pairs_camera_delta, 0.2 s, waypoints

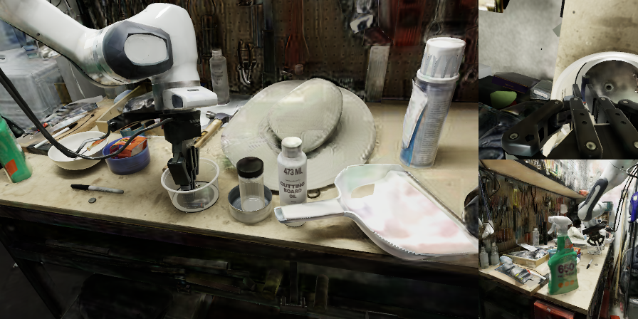R -100 69 655, 7 97 21, 13 -22 97, 13. Camera 449, -8 -83 -56

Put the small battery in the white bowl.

position x=+4 y=+11 z=+11 rotation rx=+1.6 ry=+1.7 rz=-0.2 grip=+1
